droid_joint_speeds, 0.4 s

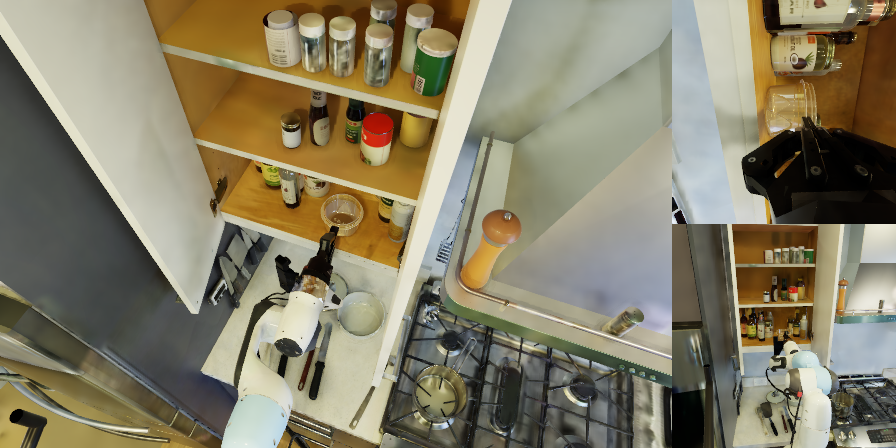R joints -32 14 35 -108 0 209 82, 796 2 614, 100 5 -3, 3 0 100, 2. Camera 198 -227 1609, 52 19 -83, 35 -94 0

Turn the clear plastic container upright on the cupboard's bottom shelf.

[-0.06, -0.08, 0.02, -0.07, -0.05, -0.03, 0.09, 0.79]
